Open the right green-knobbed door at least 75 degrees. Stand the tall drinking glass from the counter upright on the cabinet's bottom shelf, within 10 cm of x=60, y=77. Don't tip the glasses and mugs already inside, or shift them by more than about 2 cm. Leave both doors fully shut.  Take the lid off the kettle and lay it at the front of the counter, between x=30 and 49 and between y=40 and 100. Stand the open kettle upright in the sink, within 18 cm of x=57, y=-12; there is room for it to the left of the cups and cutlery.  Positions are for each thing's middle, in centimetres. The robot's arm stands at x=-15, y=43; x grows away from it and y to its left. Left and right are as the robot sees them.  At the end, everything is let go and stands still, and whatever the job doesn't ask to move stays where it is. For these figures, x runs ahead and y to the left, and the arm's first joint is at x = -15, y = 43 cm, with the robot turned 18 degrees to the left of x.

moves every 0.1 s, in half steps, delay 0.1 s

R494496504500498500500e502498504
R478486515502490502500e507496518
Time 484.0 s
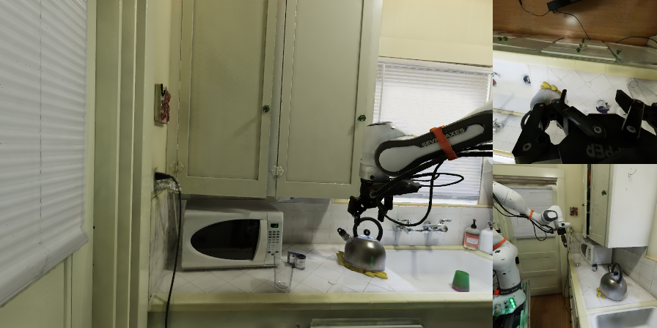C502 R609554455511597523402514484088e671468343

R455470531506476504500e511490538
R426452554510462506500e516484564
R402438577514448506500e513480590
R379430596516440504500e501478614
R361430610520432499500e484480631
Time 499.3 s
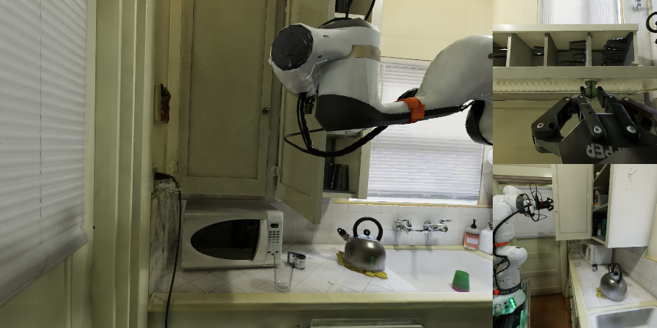C502 R545451429535498594500600502028e638471366

R470504495
R484504496
R492504496
R496504496
R500504498
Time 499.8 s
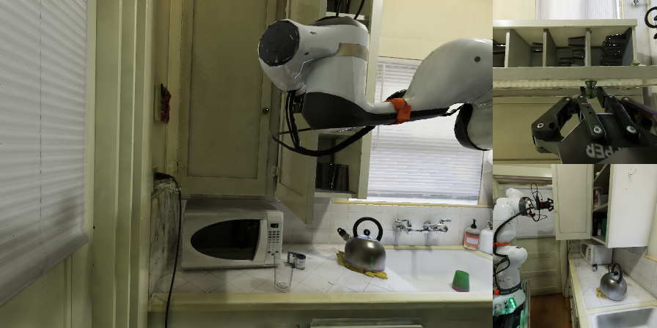C502 R540451429534499594499600501028e632473367

R500504498
R502504498
R502504498
R504504498
R504504498
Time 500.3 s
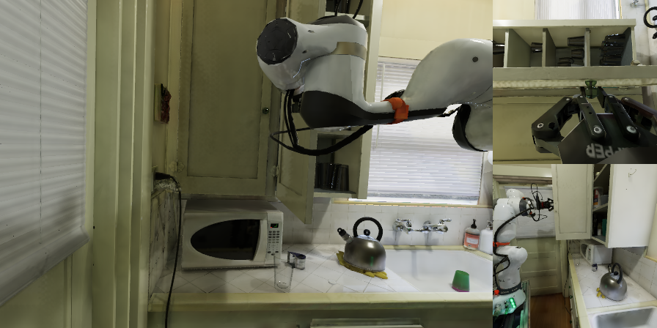C502 R539451429534500594499600501028e631474367

R506504498
R506504498
R506504498
R506504498
R504504498500502498527
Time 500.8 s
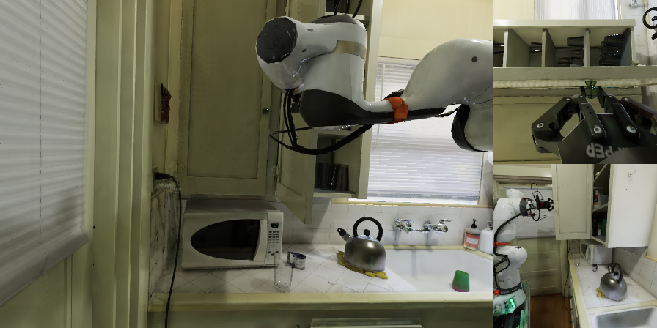C502 R539451429535500594499600500028e631474367

R504504498500502498527
R497504476500502498527
R487500458500500498519
R473506417500496496510
R462514381502494494500
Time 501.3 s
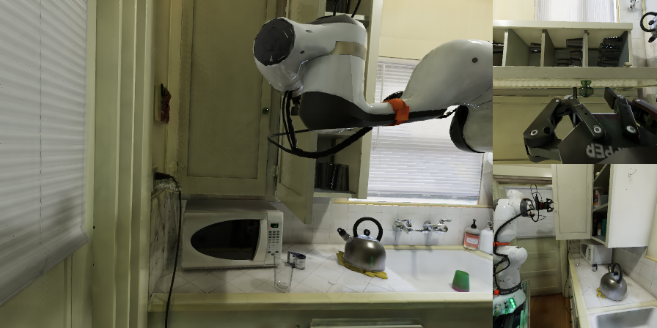C502 R539454425535501593501600499055e630475366

R483562394501488480500
R506608426501482468500
R535646469501476458500
R562662500503474452500
R579668516503468452500
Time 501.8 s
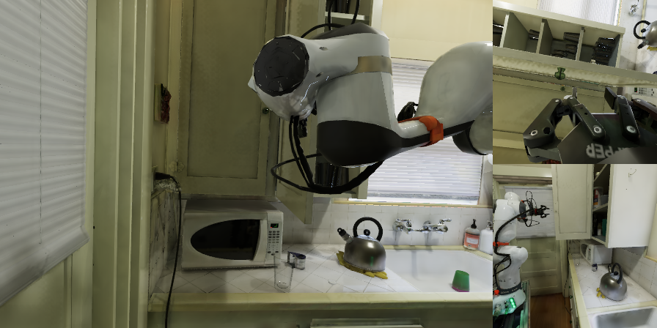C502 R535472407528499596520598496055e630475362

R589672523503466452500
R595676527501466454500
R597680529499466454500
R595684529495466454500
R593684527493466454500
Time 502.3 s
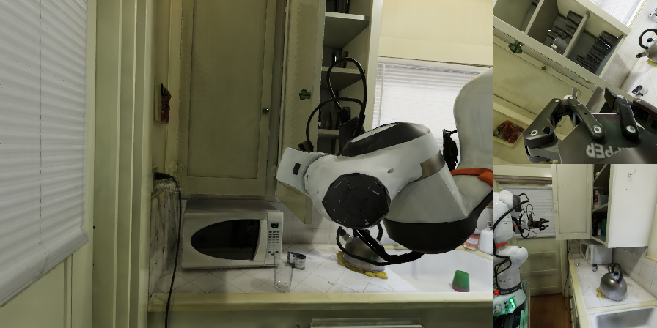C502 R544505407510492599553585501055e645468362

R591684525493466454500
R589684523491468454500
R579684534491468452500
R569682544490468450500
R550674567490468450506
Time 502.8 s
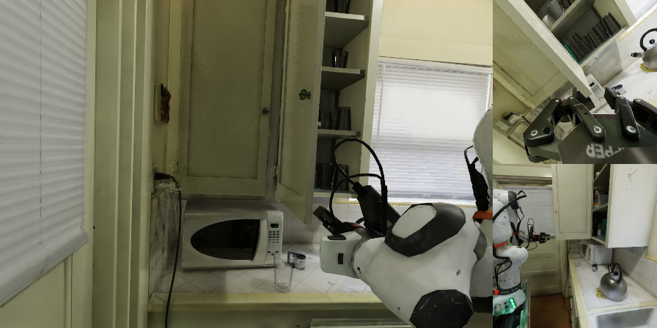C502 R556540409489496599577563511055e652467362

R537670583490468448506
R519662605490470448511
R506660622490472448506
R494654638490474450511
R488650646491476452506
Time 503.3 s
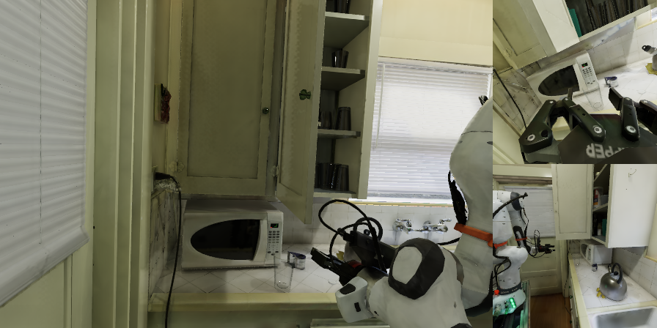C502 R559570425470505595590536526068e647468367

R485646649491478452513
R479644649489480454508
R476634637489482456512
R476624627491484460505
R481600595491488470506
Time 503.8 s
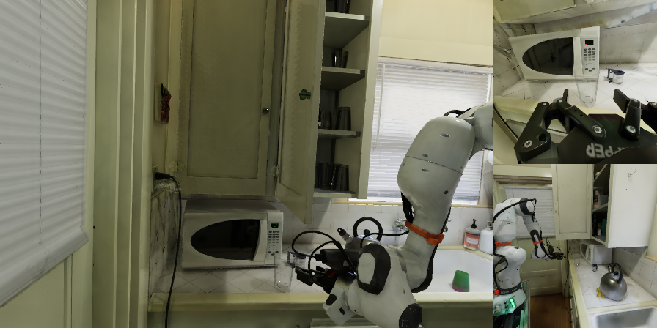C502 R554593451460518590592510539085e632474378

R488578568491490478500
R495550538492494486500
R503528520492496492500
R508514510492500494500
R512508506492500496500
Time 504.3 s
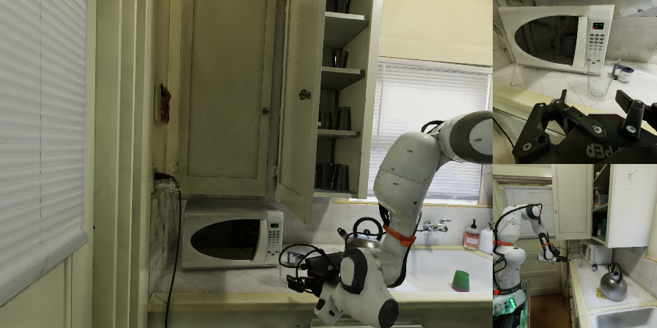C502 R551604461458522588590499543088e623481384

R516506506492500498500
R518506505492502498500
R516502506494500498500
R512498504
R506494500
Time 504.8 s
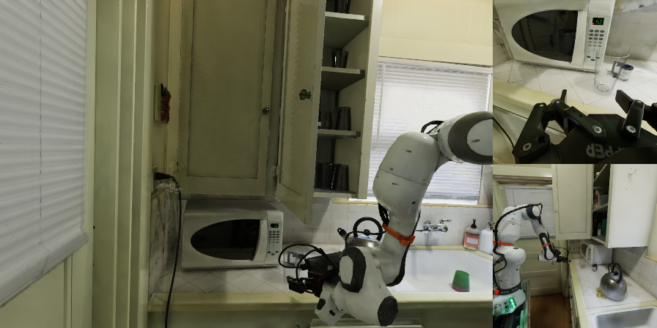C502 R552606462459525587590498543088e623481384

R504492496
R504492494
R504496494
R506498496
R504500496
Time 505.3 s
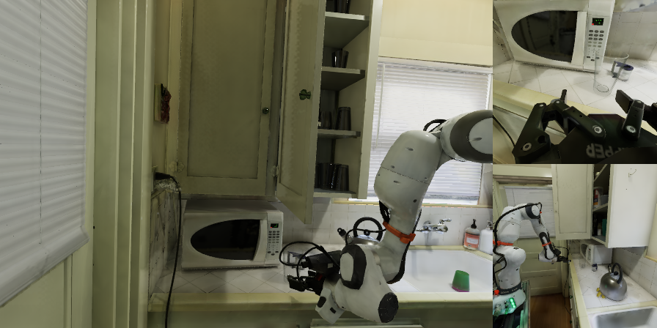C502 R552605462458526587590499543088e624480384

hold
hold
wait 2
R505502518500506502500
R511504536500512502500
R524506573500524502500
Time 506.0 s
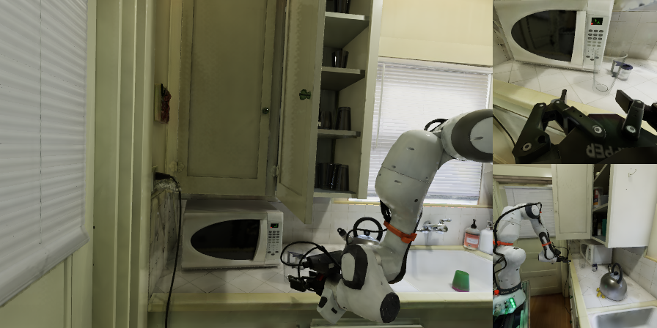C502 R553605462459526587590499543088e624480384

R535510605500534500500
R530520625500536500500
R520534633498532496500
R498546632498522494500
R482554629498514494500
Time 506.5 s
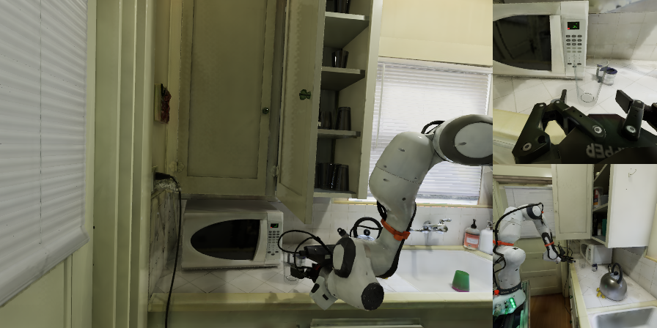C502 R559603477471525592596503530088e624482388

R472556623500510494500
R466558619500504492500
R465554597500502492500
R468548577500500492500
R476538551500500494500
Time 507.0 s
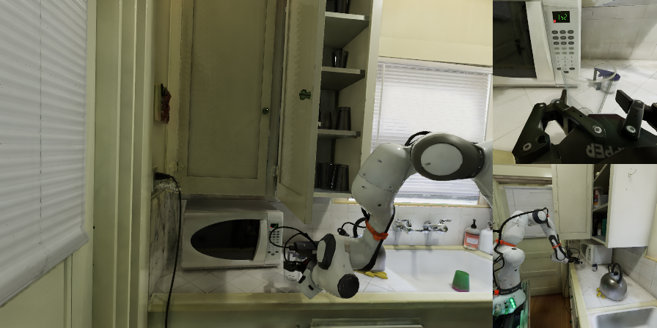C502 R557609498477525594597503523088e617491396

R481530531500498494500
R487524520498498494500
R488520514498498494500
R490518514498500494500
R492518514500500494500
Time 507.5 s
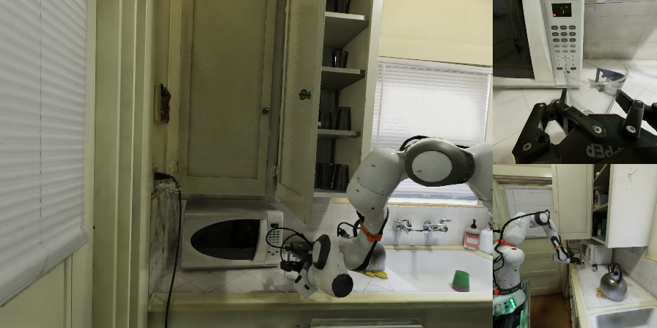C502 R555611501477525594597502523088e614494398

R494518514500500494460
R496516510500500496460
R498510506500500498460
R498504502500500498460
R506492498500500498460
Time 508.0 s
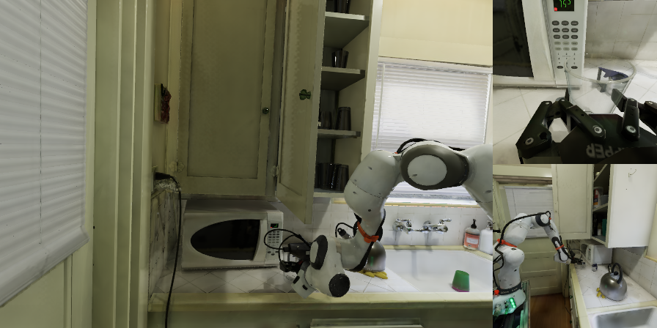C502 R554612504477526594597500524077e613496399

R512478494500500498460
R534444493
R552410490
R590372489
R616344484
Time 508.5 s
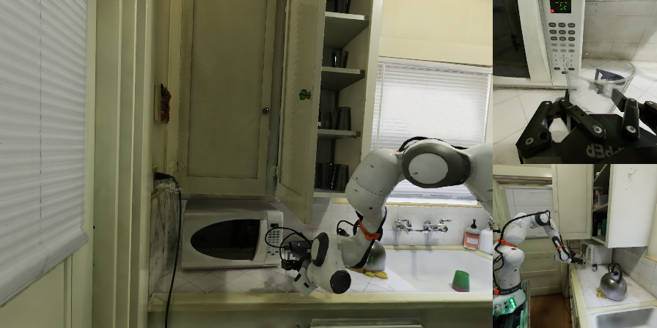C502 R557610505478526594597499523077e616493399

R631326478
R635318472
R613306471
R591298469
R559290472
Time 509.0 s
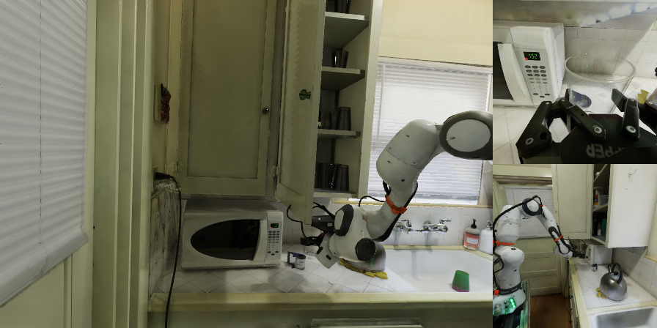C502 R576584508479527594597497523077e636476392

R537288473500498506490
R521290477500500506490
R513296480
R508298486
R502302492
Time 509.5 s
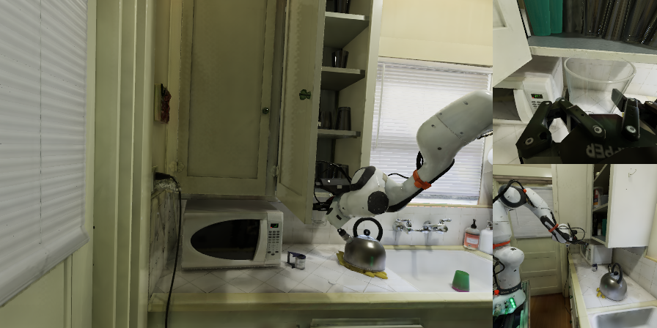C502 R580548508478527594597498524077e660466382

R502318496
R502334496
R502376494
R502410494
R504450492
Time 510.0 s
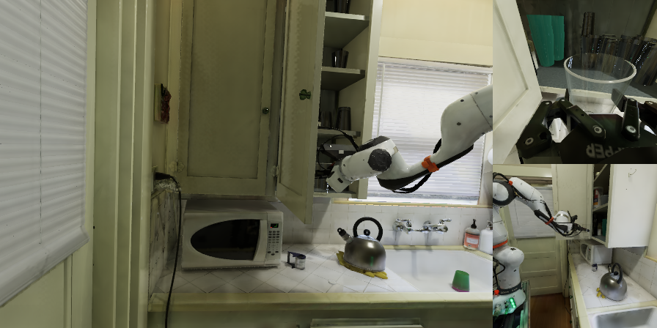C502 R579518509477526594597499524077e672465376

R504474492
R506488490
R506490490
R506490490
R506490490
